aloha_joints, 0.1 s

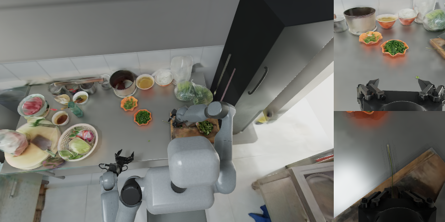R joints 43 77 -119 84 120 -25 1, 533 -41 46, 17 20 -97, 78 -63 1, 14. L joints 117 -69 -71 -137 -25 33 31, 296 321 191, 78 -23 -57, -28 -96 1, 89. Camera -88 39 1430, 48 -2 -87, -9 -100 -2
[2.042, -1.201, -1.241, -2.393, -0.430, 0.580, 0.539, 1.00, 0.743, 1.342, -2.069, 1.466, 2.097, -0.435, 0.010, 0.16]

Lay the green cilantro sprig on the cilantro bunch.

[2.042, -1.201, -1.241, -2.393, -0.430, 0.580, 0.539, 1.00, 0.729, 1.334, -2.058, 1.461, 2.090, -0.437, 0.015, 0.16]
